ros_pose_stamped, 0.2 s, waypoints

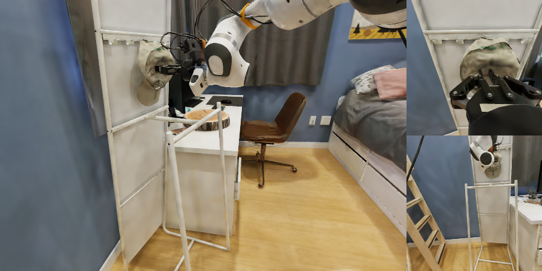R 836 274 457, 77 63 4, 64 -77 -1, 26. Camera 11 470 519, 84 -38 -39, -42 -91 -2
pose: {position: {x: 0.8356, y: 0.2738, z: 0.4569}, orientation: {x: -0.654, y: -0.230, z: -0.677, w: 0.247}}
gripper: {position: 0.0258}

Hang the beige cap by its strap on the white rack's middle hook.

pose: {position: {x: 0.8361, y: 0.2744, z: 0.4568}, orientation: {x: -0.654, y: -0.231, z: -0.676, w: 0.247}}
gripper: {position: 0.0000}
